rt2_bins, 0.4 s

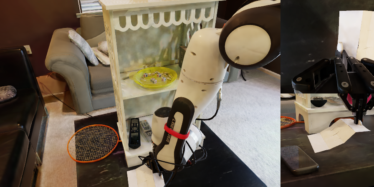R 532 152 66, 5 -2 -100, 46 89 0, 9. Camera 126 532 798, 71 -50 -51, -59 -80 -4

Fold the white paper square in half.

0 128 130 176 128 128 128 255
